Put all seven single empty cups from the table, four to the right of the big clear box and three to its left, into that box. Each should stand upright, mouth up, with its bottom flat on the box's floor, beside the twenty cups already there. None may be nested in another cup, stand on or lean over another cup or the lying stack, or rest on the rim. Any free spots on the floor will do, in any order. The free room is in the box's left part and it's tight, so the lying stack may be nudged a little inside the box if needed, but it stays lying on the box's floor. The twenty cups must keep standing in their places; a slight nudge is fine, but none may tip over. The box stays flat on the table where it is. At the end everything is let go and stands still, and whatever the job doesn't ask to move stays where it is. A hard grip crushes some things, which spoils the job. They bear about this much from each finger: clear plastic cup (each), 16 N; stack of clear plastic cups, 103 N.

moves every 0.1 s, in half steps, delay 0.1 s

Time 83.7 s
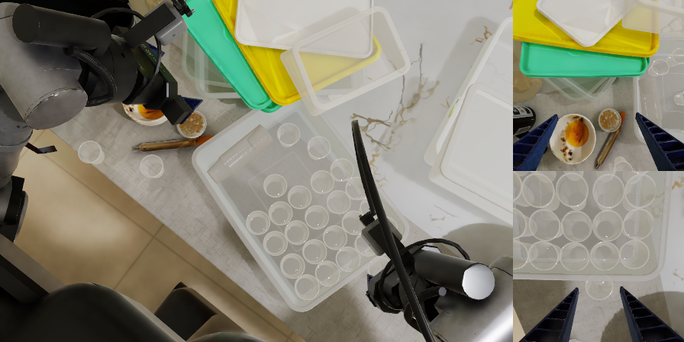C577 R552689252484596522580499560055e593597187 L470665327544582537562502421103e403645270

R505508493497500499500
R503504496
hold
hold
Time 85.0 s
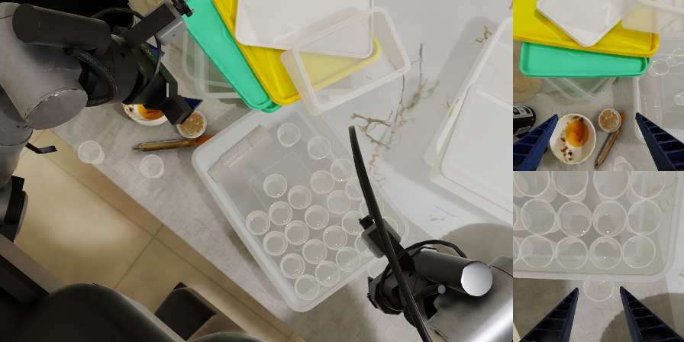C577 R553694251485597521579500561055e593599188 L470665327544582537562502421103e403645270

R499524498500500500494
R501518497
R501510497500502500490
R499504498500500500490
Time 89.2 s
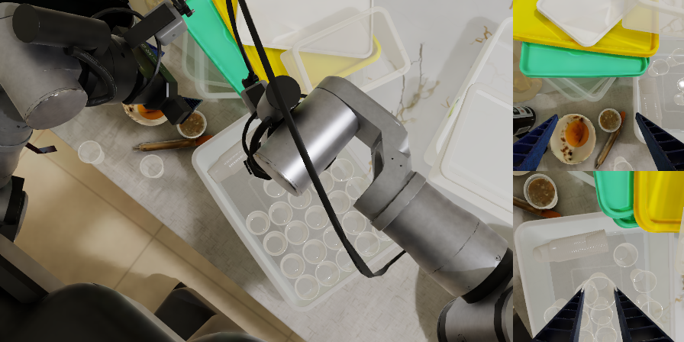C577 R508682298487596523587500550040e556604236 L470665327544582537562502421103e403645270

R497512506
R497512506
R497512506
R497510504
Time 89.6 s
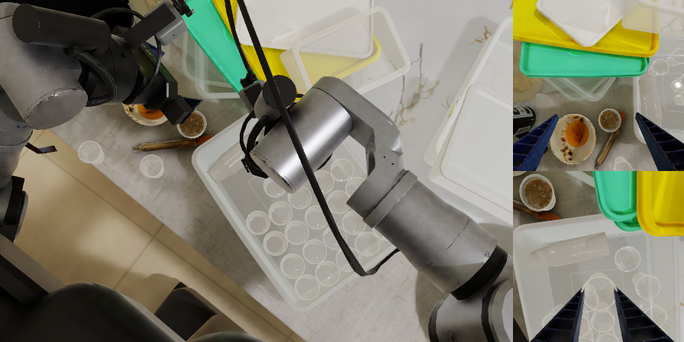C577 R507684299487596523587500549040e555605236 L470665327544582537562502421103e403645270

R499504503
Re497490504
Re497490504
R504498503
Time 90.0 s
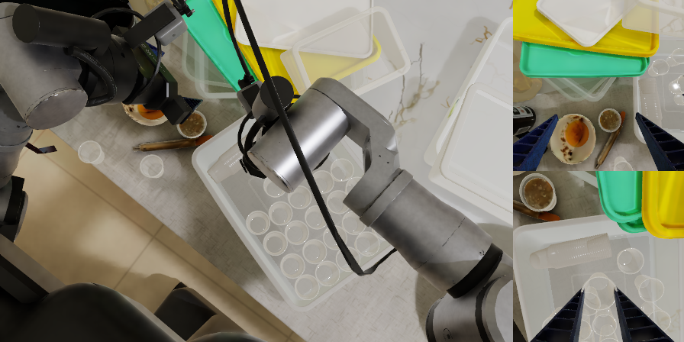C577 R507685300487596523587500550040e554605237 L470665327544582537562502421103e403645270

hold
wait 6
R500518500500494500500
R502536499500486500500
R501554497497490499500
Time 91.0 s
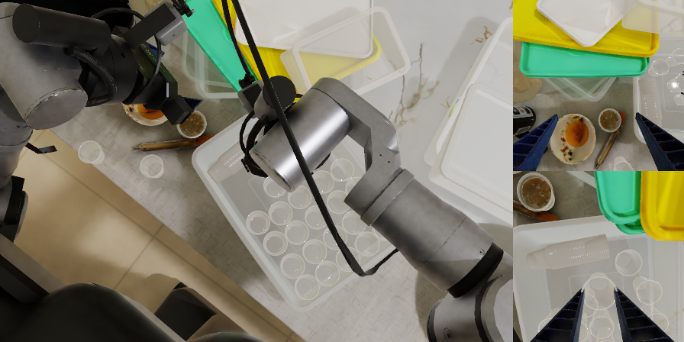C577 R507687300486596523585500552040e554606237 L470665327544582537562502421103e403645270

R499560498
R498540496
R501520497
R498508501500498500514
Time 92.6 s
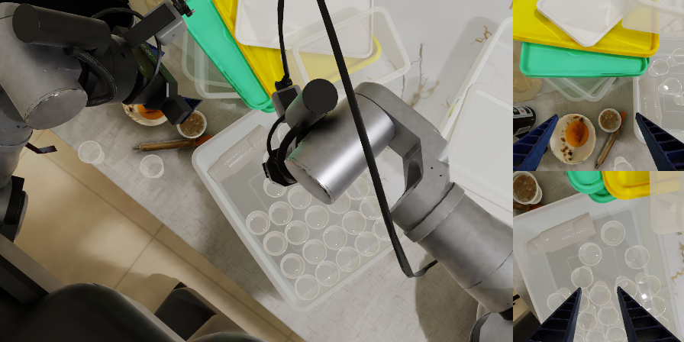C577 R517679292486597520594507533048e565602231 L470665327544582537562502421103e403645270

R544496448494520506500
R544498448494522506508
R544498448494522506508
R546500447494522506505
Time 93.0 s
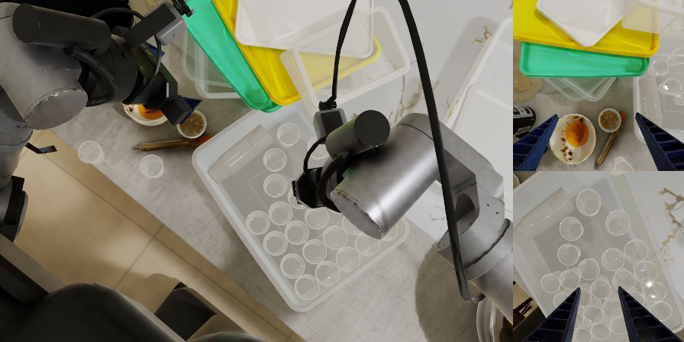C577 R527678281486597518598511516053e575601222 L470665327544582537562502421103e403645270

R546500447494522506500
R544500448494522506500
R545500450497522506500
R545498450497522506500
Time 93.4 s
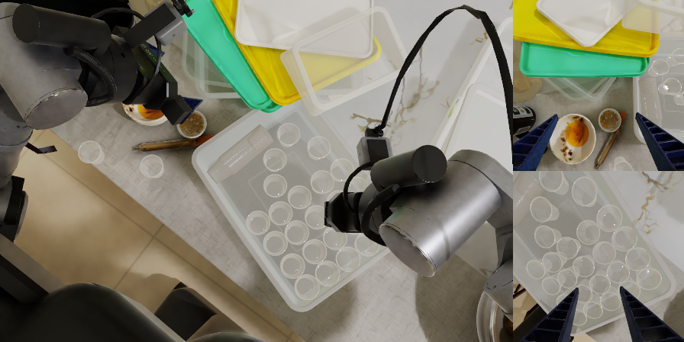C577 R537678270485598516599515498055e584601210 L470665327544582537562502421103e403645270

R545498450494522506500
R523500471497512504500e513508465
R520500475497510504500e510510469
R525498470497514504500
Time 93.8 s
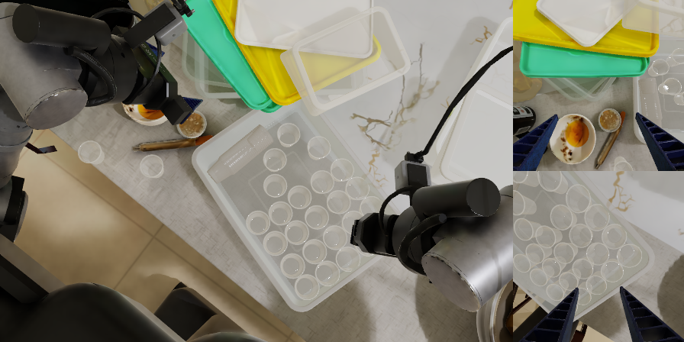C577 R545678262484597516597518485055e589601200 L470665327544582537562502421103e403645270

R530500472496514502500
R513500482497506504500
R510498485499506503500
R513498486498506501500
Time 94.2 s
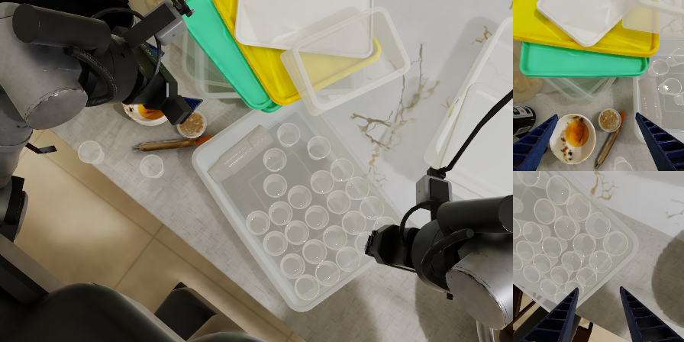C577 R550678257483597515595520477055e591600194 L470665327544582537562502421103e403645270

R513500486
R509500488498504501500
R509498488
R509498491501504502500
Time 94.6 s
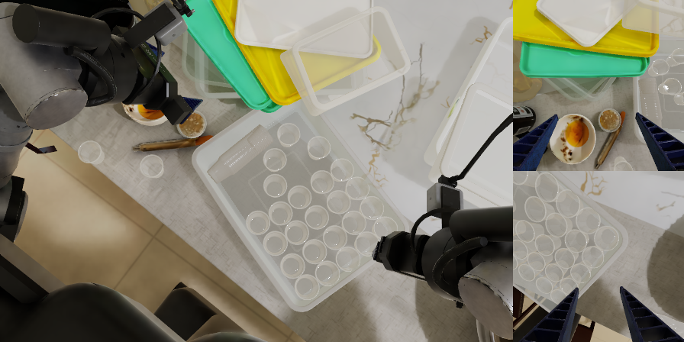C577 R553678254484598514594520473055e592600191 L470665327544582537562502421103e403645270

R509500491501504502500
R506500490
R502498495
hold
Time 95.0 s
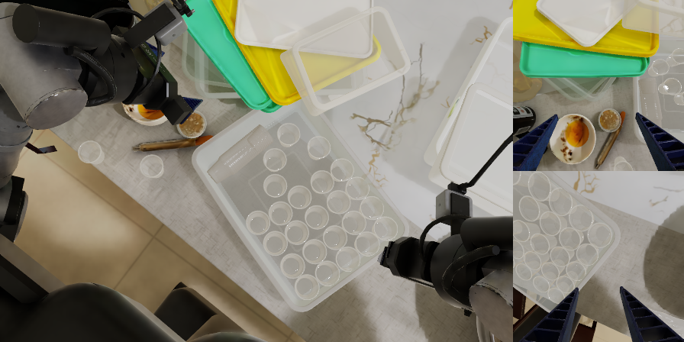C577 R555678253483597515593520471055e593599188 L470665327544582537562502421103e403645270

hold
hold
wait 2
L500500500500500500460
L500500500500500500460
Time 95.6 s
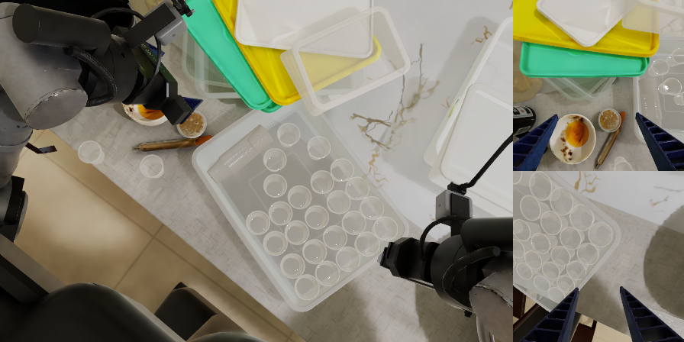C577 R555678253483597515593521471055e593599188 L470665327544582537562502421096e402645270

L500500500500500500467e480484504
L500500500500500500486e480484504
L497502499499500503495
hold
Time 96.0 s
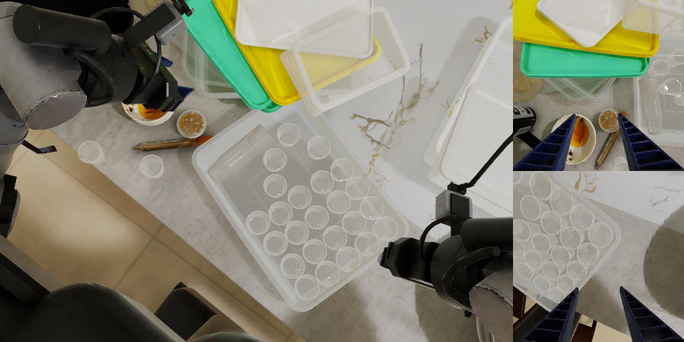C577 R555678253483597515593521471055e593599188 L470665327543582537562502421057e401643271

hold
hold
hold
hold
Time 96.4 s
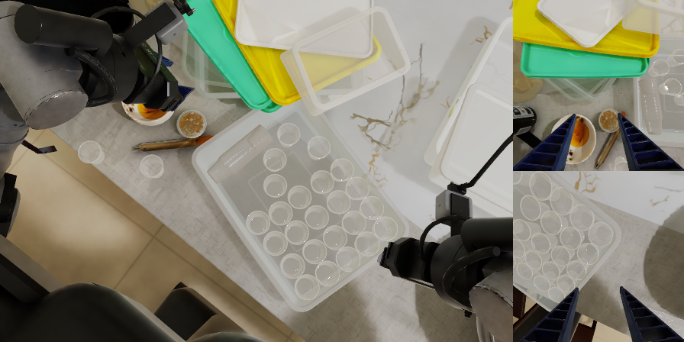C577 R555678253483597515593521471055e593599188 L470665327543582537562503421056e401643271

hold
L502506492499504503500e496496500
L509520475496514509500e488484511
L511540453491526521500e482468526
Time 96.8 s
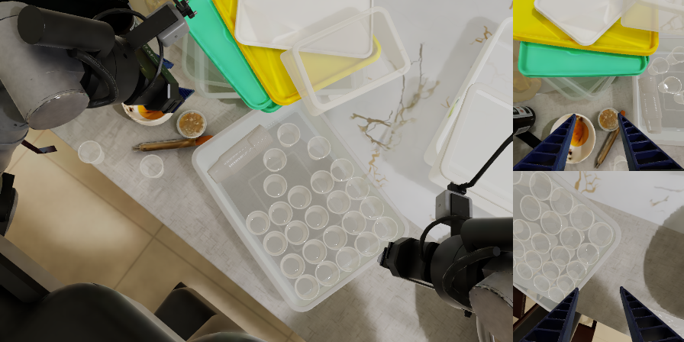C577 R555678253483597515593521471055e593599188 L471666325543583535559503420056e399641272

L502560433485534531500e477454538
L481572419482536537500e475444541
L454578416480534543500e477438540
L430576418479530544500e479438537
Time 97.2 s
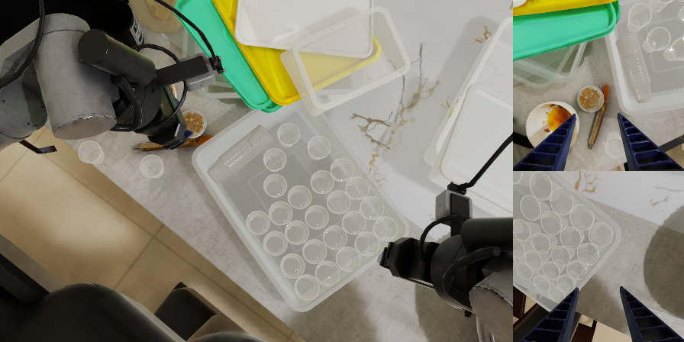C577 R555678253483597515593521471055e593599188 L468679311528595516538505407056e395632279

L419562428479524541500e482442530
L424544446484516534500e490454524
L451524470491508521500e494472515
L480508488498504508500e498488505
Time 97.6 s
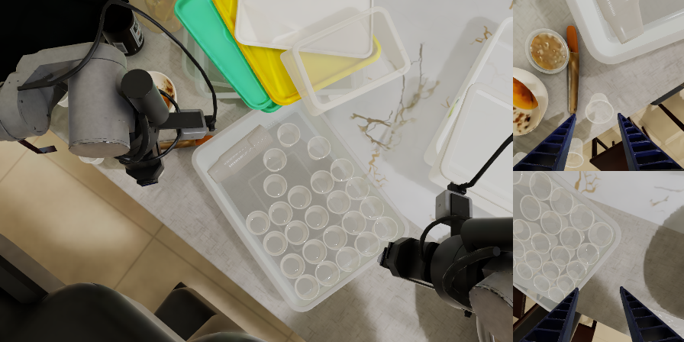C577 R555678253483597515593521471055e593599188 L453691297502600501523500403056e391621285

hold
hold
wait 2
L503510501
L503522501
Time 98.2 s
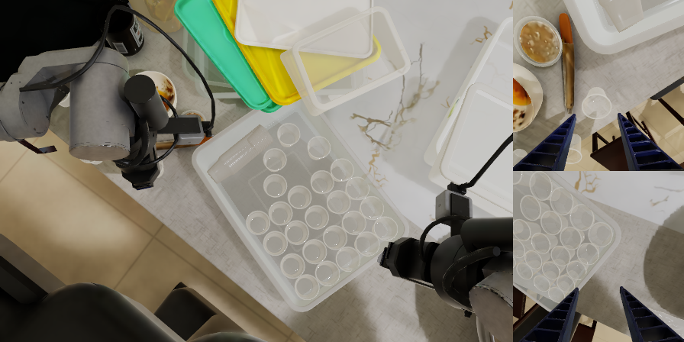C577 R555678253483597515593521471055e593599188 L451691297500600500522500402056e391620285

L504526498497500499495e502490508
L502524499498500501495e501484511
L496518502501500502494
L500516500
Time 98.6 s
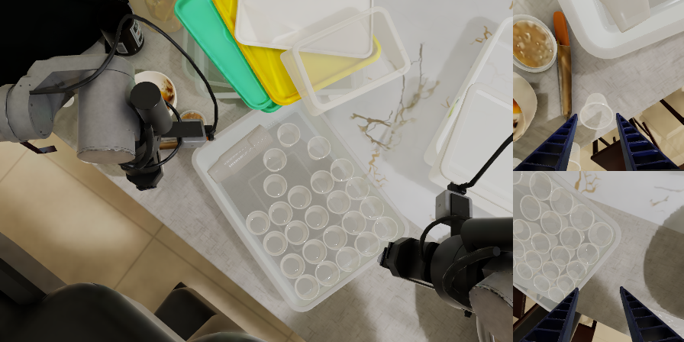C577 R555678253483597515593521471055e593599188 L452696297500600500521500402051e392619286

L500510500500498500490
L501504497498498501490
L500502500500500500491e500494504
Le499492503
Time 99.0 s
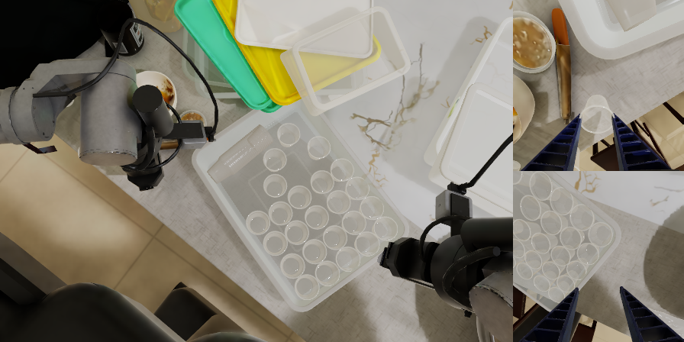C577 R555678253483597515593521471055e593599188 L452698297500600500522500402040e392619286

hold
hold
hold
L502488499
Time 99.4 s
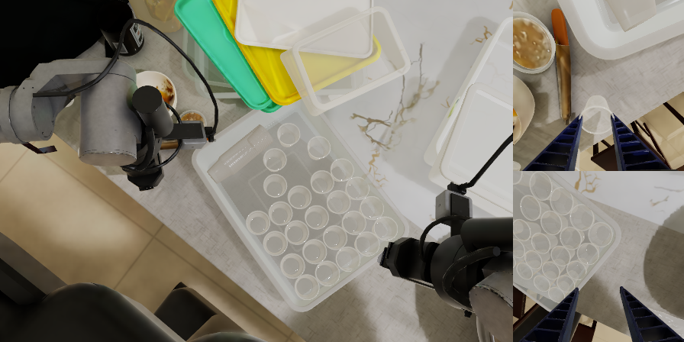C577 R555678253483597515593521471055e593599188 L452698297500600500521500402039e392619287

L502476499
L501470502
L501470502
L501470502e498460517
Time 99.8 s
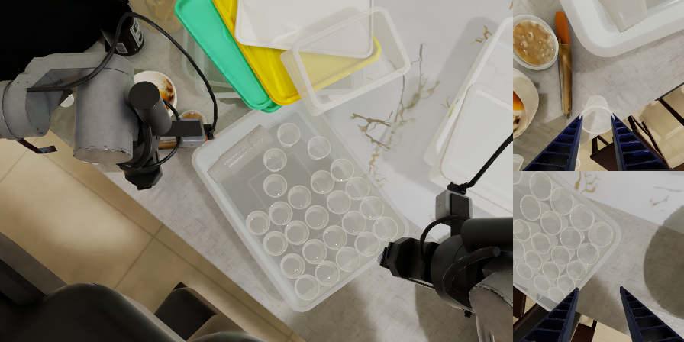C577 R555678253483597515593521471055e593599188 L452693296500600500522500402039e391616288

L501470502e498456517
L499470503
L501470502
L501470502
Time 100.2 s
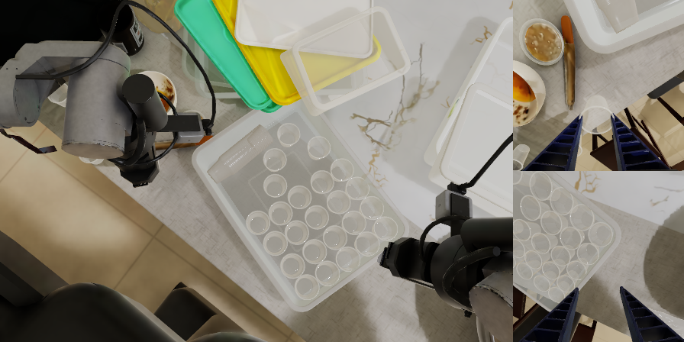C577 R555678253483597515593521471055e593599188 L452687296500600500522500402039e391610290

L501470502
L501470502e499458510
L501470502e500454512
L499472503
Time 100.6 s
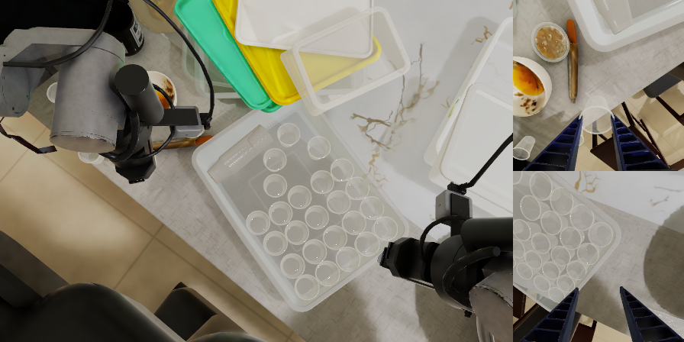C577 R555678253483597515593521471055e593599188 L452681296500600500522500402039e391604292

L501470502
L501470502
L501470502
L501470502
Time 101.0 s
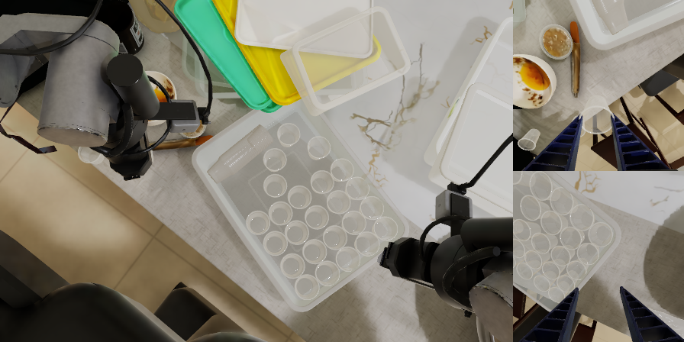C577 R555678253483597515593521471055e593599188 L452675296500600500522500402039e391598293

L501470502e499460503
L500476500e499460503
L501482502
L500492500
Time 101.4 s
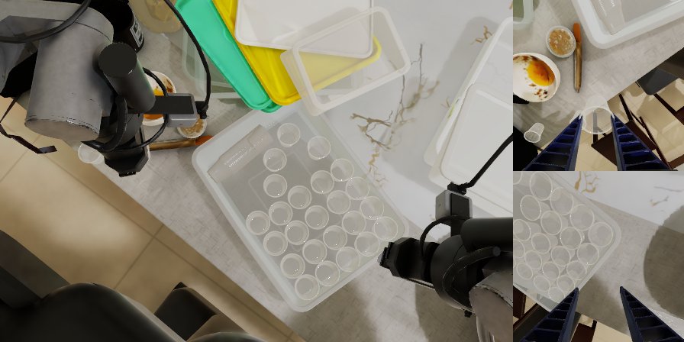C577 R555678253483597515593521471055e593599188 L452670297500600500522500402039e391593293

hold
hold
hold
hold
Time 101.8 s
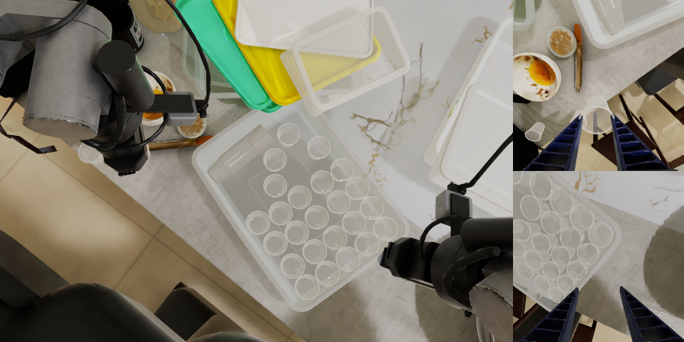C577 R555678253483597515593521471055e593599188 L452670297500600501522500402039e391592293

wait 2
L504502500e501504502
L515506503498502496500e505518504
L532512508496504493500e512536509
L547518511495506491500e523550517
L563524506494512489500e539560524
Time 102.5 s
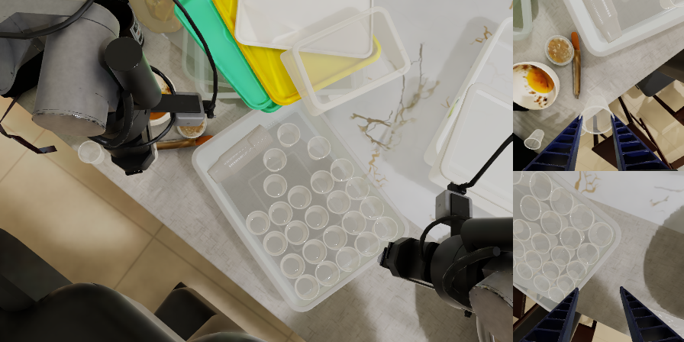C577 R555678253483597515593521471055e593599188 L456671297503600498519498402039e394597295

L576526501493518492500e555564529
L585526497494524494500e574562535
L594524492497530495500e587554534
L595522486499534498500e601544533
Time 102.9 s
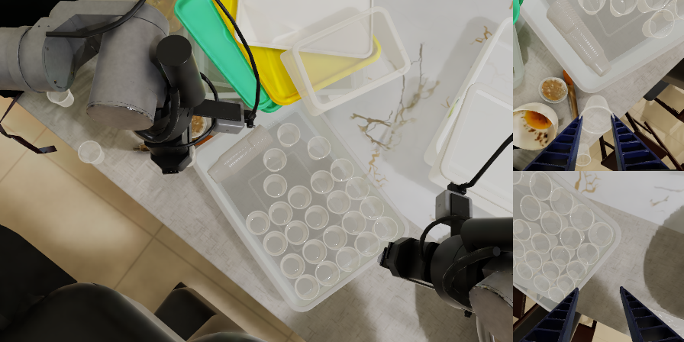C577 R555678253483597515593521471055e593599188 L472677297508599493503493400039e406609301

L592516484504536503500e609532531
L583512484507536505500e609518524
L573508487510536506500e601506517
L559504490511530508500e586498512
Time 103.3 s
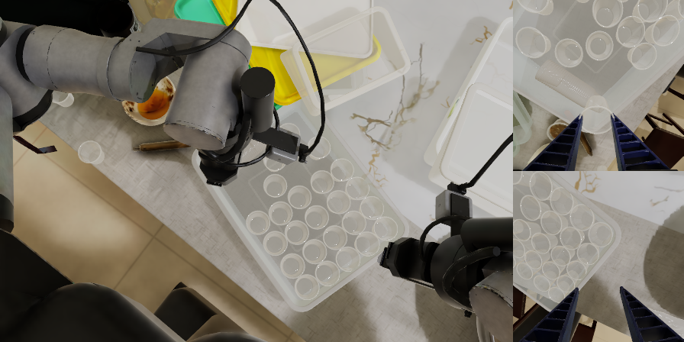C577 R555678253483597515593521471055e593599188 L490680293504600494477496403039e426615306

L543500495510524506500e567496506
L525500500506514503500e540496503
L510500501e516498500
hold
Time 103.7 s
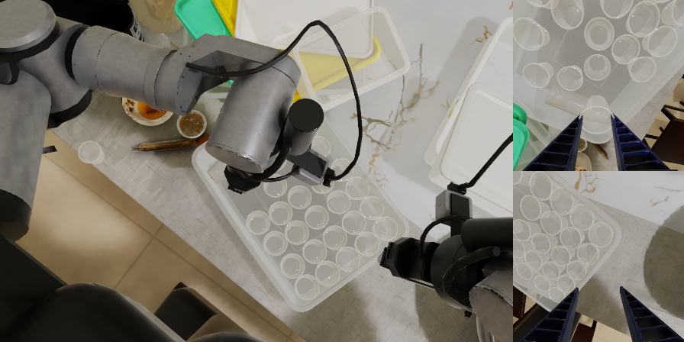C577 R555678253483597515593521471055e593599188 L497680292501600499464500407039e438615308

hold
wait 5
L500512500
L498524501
L495530498e496486505
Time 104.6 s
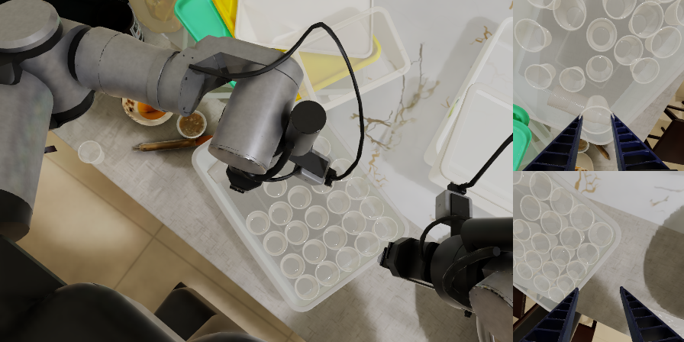C577 R555678253483597515593521471055e593599188 L498682293501600500463500407039e438615308

L495530498e497480506
L496526505
L498528501
L497530499
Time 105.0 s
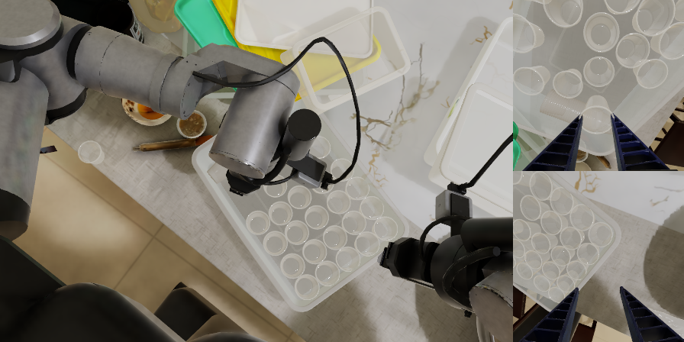C577 R555678253483597515593521471055e593599188 L497688293501600500463500407039e438614308

L496530497
L498518496e502492504
L498518496e504490503
L497518504
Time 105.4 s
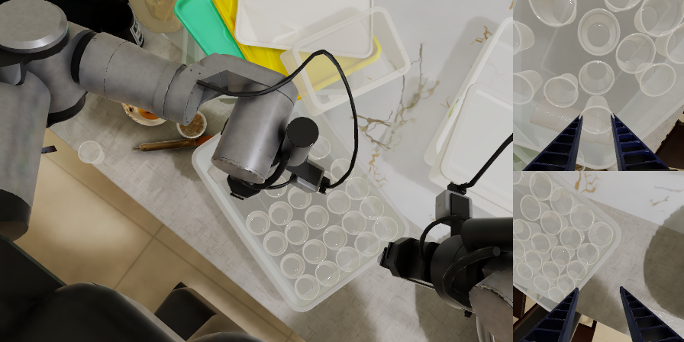C577 R554678253483597515593521471055e593599188 L497693292501600499463500407039e438615308

L496520502
L497516499
L499512498
L499512498
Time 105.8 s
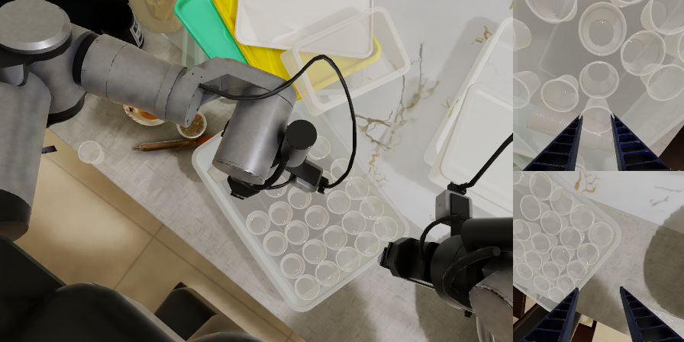C577 R554678253483597515593521471055e593599188 L497696293501600500463500407039e438615307

L499508498500500500510
L496504497500500500510
L499502498500500500506
hold
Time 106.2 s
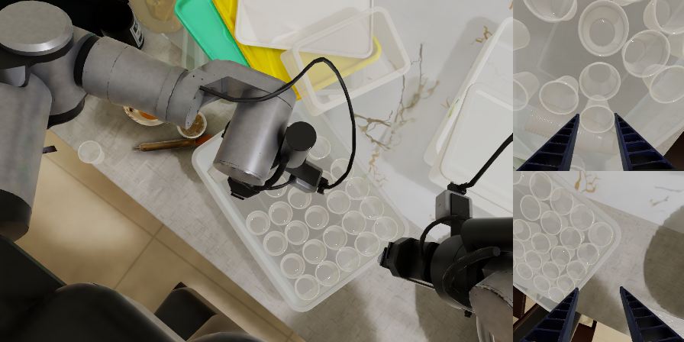C577 R554678253483597515593521471055e593599188 L497697293501600500463501407047e438616307

L499488498
L499476498
L500468500
L501470502500500500508
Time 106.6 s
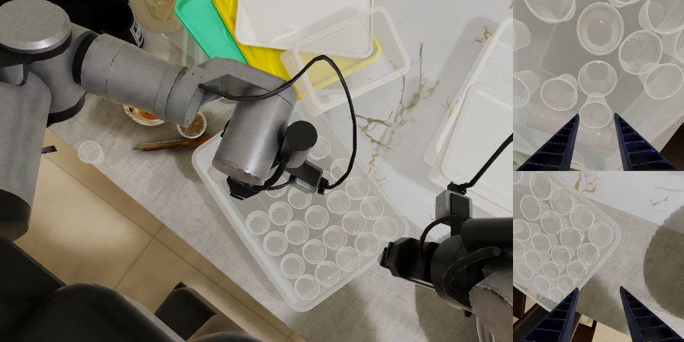C577 R554678253483597515593521471055e593599188 L497694292500600500463500407047e438615308

L501470502500500500508
L501480502499498498505e501478506
L501492502e500484504
hold
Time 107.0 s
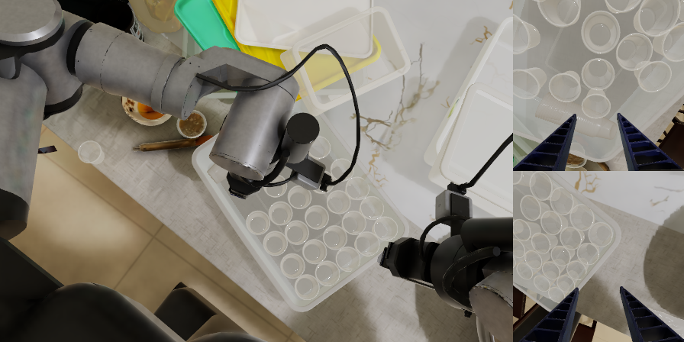C577 R554678253483597515593521471055e593599188 L497689292501600500464500407055e438612309

hold
hold
L498500496e499502498
L496498493497500499500e492508498
L493496488491500496500e478518494
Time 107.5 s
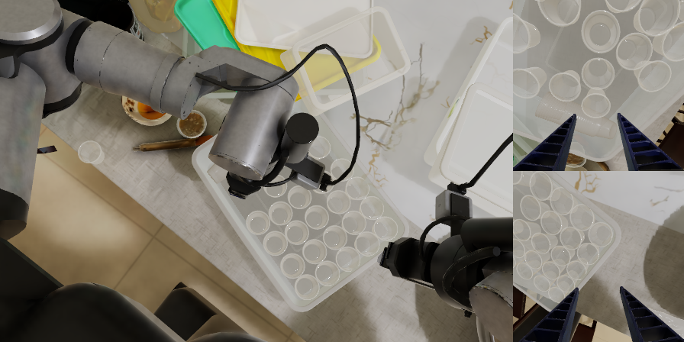C577 R554678253483597515593521471055e593599188 L497689292501600499464500407055e437612309

L490494482487498493500e465526490
L482492485487496493500e456532486
L477488488486496492500e448536481
L471486493485494490500e439536477
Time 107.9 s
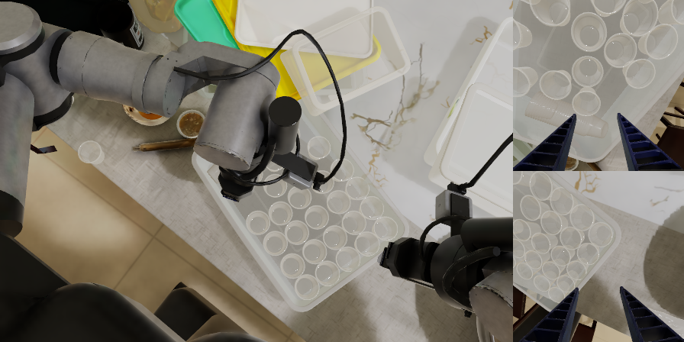C577 R554678253483597515593521471055e593599188 L495688289506599491465494407055e430617306

L463484500488492491500e432532471
L454484507491490491500e430528468
L445484512492490493500e427524463
L437486519495488496500e428518460
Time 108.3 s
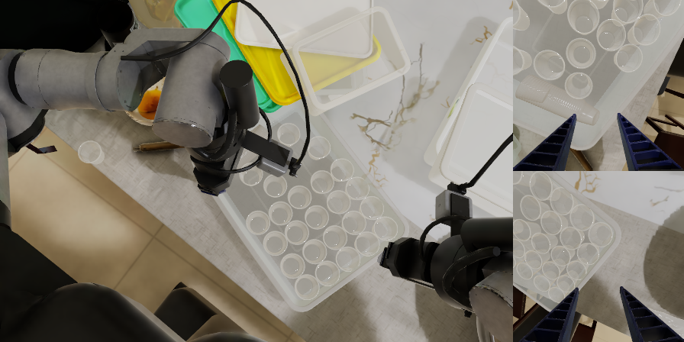C577 R554678253483597515593521471055e593599188 L487684290513598483469488406055e417623300

L432486522498488496500e428512457
L429486521501490497500e433506457
L429488521503492501500e439500460
L434488518504494503500e449496466
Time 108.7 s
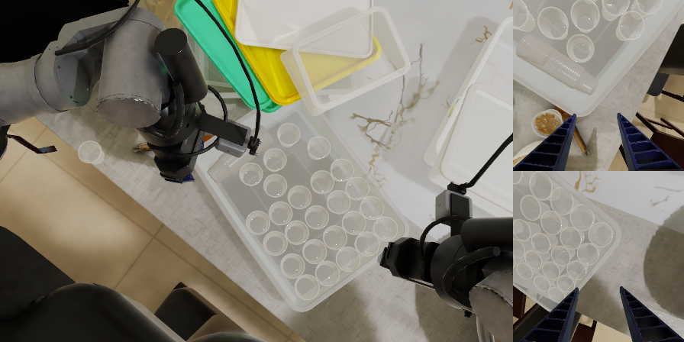C577 R554678253483597515593521471055e593599188 L473681294516597484476488404055e403625292

L444490515504494503500e459494470
L457492510e470494478
L473496506501498502500e483496486
L489498501e493498495
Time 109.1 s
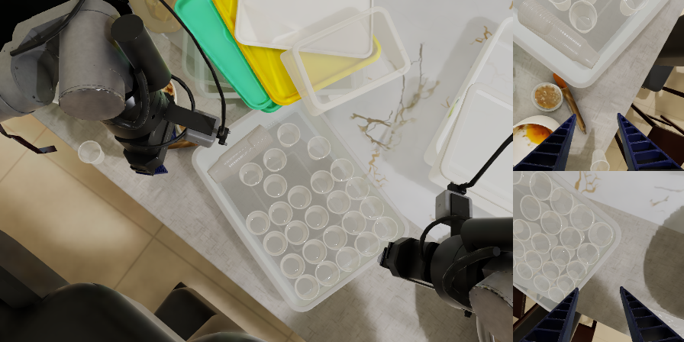C577 R554678253483597515593521471055e593599188 L463679297516598486479490403055e396625287

hold
hold
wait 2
L492504502502498499500e493502492
L475516509502494499500e480508472
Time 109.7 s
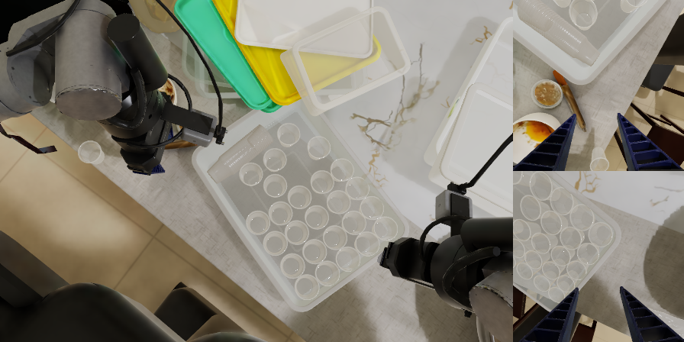C577 R554678253483597515593521471055e593599188 L462679297515598487480490403055e395625285

L451528515504488498500e465516449
L423538522505480502500e452516426
L393542522507476508500e447508413
L374538519509476511500e448500405
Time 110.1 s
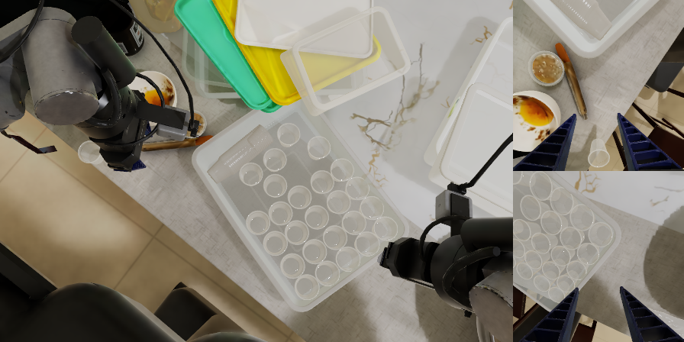C577 R554678253483597515593521471055e593599188 L450685301516598492489494401055e387626274

L365530513508478514500e453490407
L379518505506482515500e465486424
L420510501506488511500e478488453
L468504500502494504500e491494480
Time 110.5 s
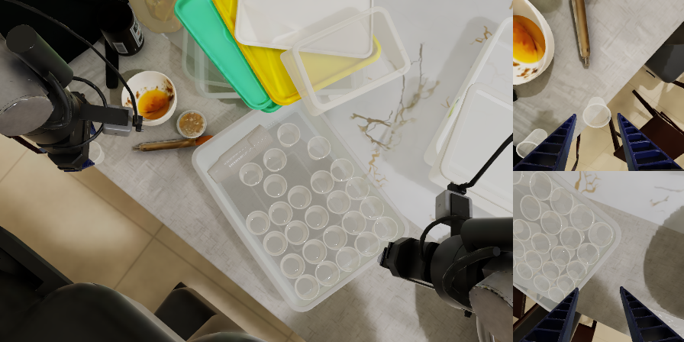C577 R554678253483597515593521471055e593599188 L425690304507600500503499400055e379625259

L495500498
hold
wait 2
L501512502
L503524501
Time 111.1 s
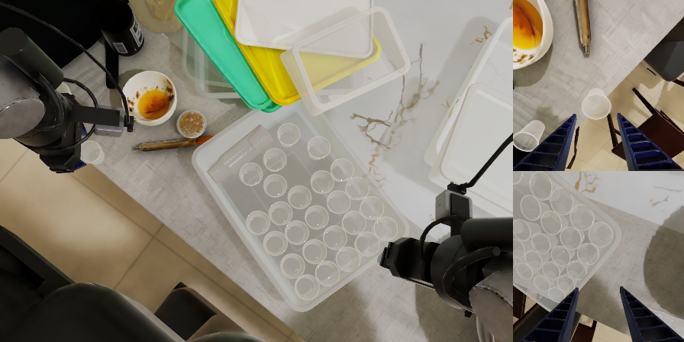C577 R554678253483597515593521471055e593599188 L423691304506600500504500400055e378624257

L502530499500500500495e491482505
L502528499500500500495e489476509
L493518495499500503494
L496514497
